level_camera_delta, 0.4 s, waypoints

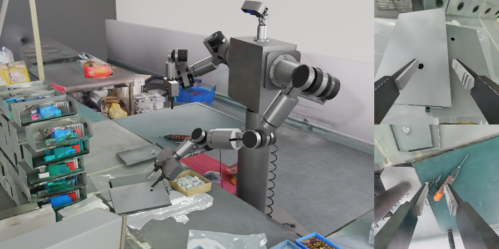R -91 677 2162, 0 100 1, -36 -1 93, 24. L -156 834 1564, -70 71 -10, -36 -23 90, 53. Camera 924, 0 34 94, 100 0 0

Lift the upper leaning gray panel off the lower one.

R500500500 L495519505500500500501
